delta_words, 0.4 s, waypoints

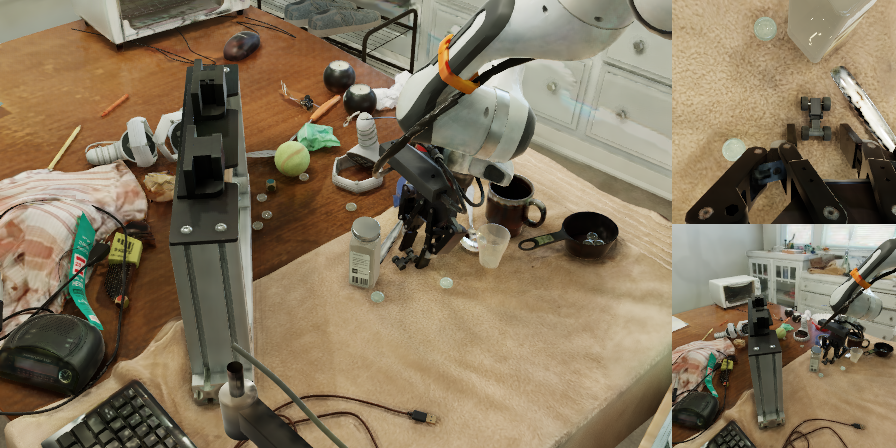R 123 867 973, -31 93 -18, -50 0 86, 39. Camera 879, 0 64 77, 100 0 0

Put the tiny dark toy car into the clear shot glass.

R up 1 near 1 tipaway 0 close 39
